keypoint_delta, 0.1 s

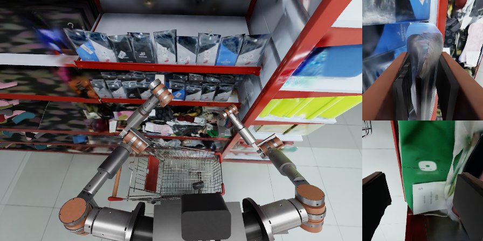R 299 1143 533, 14 99 9, 4 -9 99, 50. L -107 744 587, -1 85 53, -4 53 -85, 18. Camera 1538, 0 88 48, 100 0 0

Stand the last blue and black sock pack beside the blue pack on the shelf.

R500500500500499505500500496 L498506500501498505500502497
